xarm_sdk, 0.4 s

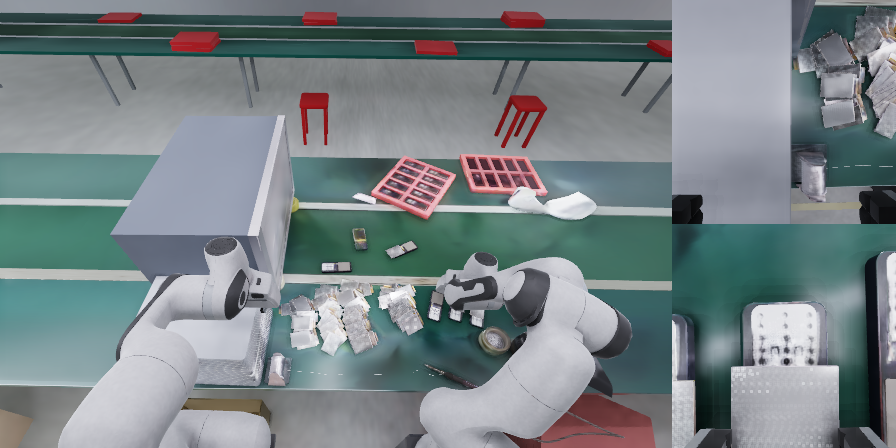R 502 -461 34, 0 0 -100, 36 93 0, 49. L 322 273 302, -3 -1 -100, -1 -100 1, 78. Camera -96 17 1131, 67 0 -74, 1 -100 1
right.set_servo_cartesian([501.9, -461.3, 34.2, 179.9, -0.1, 158.8])
right.set_gripper_position(532)
left.set_servo_cartesian([322.0, 272.8, 301.5, 179.5, 1.9, -0.3])
left.set_gripper_position(850)

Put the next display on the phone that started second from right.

right.set_servo_cartesian([506.1, -462.4, 30.9, 179.9, -0.1, 158.6])
right.set_gripper_position(495)
